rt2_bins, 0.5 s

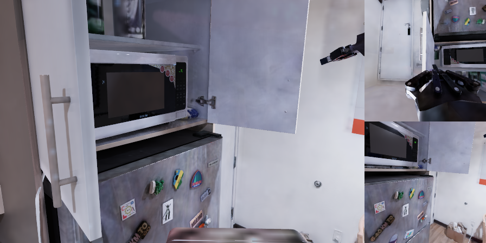R 297 -302 269, 92 -5 -38, 6 100 1, 0. Camera -20 723 243, 70 -69 -20, -70 -71 0

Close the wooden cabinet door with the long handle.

0 150 81 132 129 128 140 255
